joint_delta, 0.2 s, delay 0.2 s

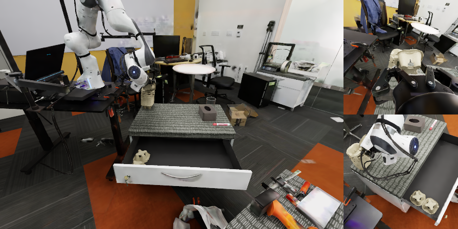R joints -16 32 -8 -123 55 102 9, 444 14 260, -10 89 -45, 97 19 15, 72. Camera 817 -1062 598, -15 87 -47, 99 17 0

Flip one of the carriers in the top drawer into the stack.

R496499535448571460519499
